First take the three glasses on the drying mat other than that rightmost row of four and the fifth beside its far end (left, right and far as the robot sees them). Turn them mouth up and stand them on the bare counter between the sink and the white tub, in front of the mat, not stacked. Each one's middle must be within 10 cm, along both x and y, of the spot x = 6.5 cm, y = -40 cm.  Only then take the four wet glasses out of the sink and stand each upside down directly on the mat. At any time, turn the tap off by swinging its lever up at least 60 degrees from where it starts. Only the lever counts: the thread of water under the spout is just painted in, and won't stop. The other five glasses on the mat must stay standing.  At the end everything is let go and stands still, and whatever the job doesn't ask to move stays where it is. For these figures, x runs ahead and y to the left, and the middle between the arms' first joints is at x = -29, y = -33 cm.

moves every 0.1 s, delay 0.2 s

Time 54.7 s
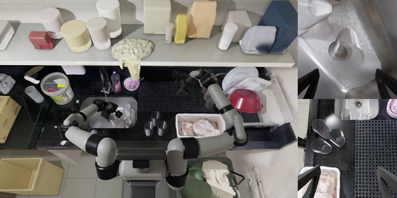C558 R537728402443582498501502600082e590695315 L426816403500600501449501414081e400716332

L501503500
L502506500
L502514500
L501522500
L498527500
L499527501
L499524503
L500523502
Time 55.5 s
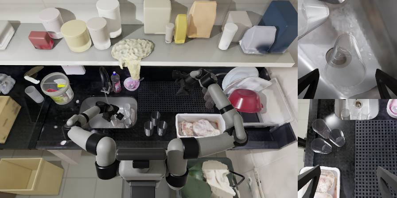C558 R537728402443582498501502600082e590695315 L427826402500600499450500414081e402721334

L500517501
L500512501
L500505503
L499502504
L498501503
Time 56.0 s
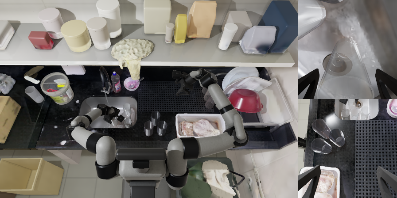C558 R537728402443582498501502600082e590695315 L427832402500600499449500414081e404725335

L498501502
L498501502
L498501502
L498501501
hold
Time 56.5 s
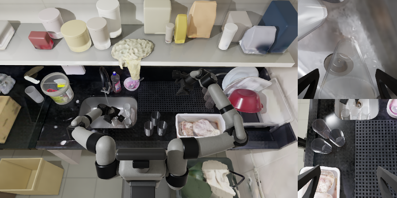C558 R537728402443582498501502600082e590695315 L427832402501600500449500414081e404726335

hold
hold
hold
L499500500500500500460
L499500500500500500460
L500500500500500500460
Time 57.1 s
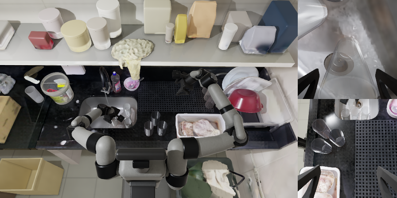C558 R537728402443582498501502600082e590695315 L427832402501600500449501414070e404726335

L500500500500500500460
L500500500500500500460
L500500500500500500460
R500503499502499502500 L500494500500500499490
R499505499504498504500 L500488499501500498490
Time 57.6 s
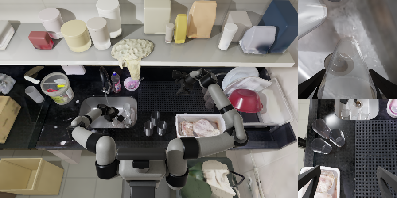C558 R537728402443582498501502600082e590695314 L427832402501600500449501414061e404725335

R501511498508498508500 L500473498501500495490
R499517496511496511500 L501459500502500492490
R501522495514496514500 L500445502504499490490
R501526495516495517500 L499438501505499489490
R501528493516494518500 L504439499504500487490
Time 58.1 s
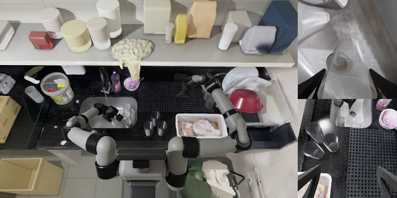C558 R536733402428568511496480598082e593697309 L428817400513599502449508414061e399717330

R501531492515494518500 L510442498503500486490
R502529493516495518500 L523446498502500481490
R503529495516496518500 L534448497502501478490
R502527495513495516500 L544454496502502475490
R499525495511495514500 L550457495502502473490
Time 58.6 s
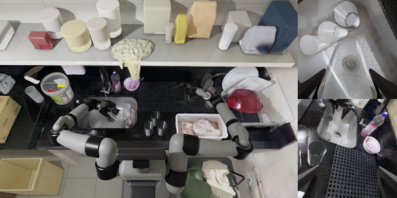C558 R536743399410540519496452587082e595704307 L436794398538592505453524415061e393706323

R498516497509497510500 L553458495501502472490
R498510499507498506500 L553459493500502472490
R499505500503499502500 L554461495500502472490
L556462497500502471490
L560465501499502471490
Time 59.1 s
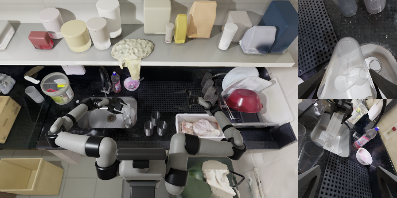C558 R536751397404523518501441581082e595716309 L460776395575566503466543416061e393708322

L566466503498502471490
L568469506497502471490
L567471508497502471490e519545523
L560474509497502474490e522545521
L551478507497501477490
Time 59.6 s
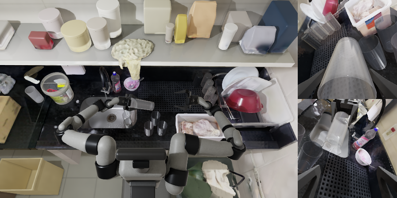C558 R536751398404523518501441581082e595716309 L492760398598521500489551415061e398721329

L537484504498501483490
L526484504499500487490
L512487503499500493490
L504491502500500496490
L501492502
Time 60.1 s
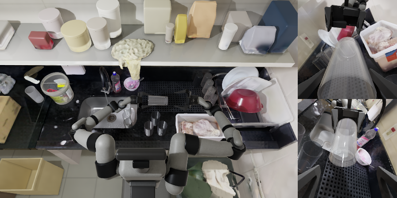C558 R536751398404524518500441580082e595716309 L505756399600501498498550413061e405733335

L501493501
L503493500
L503493500
L501494500
L500496500
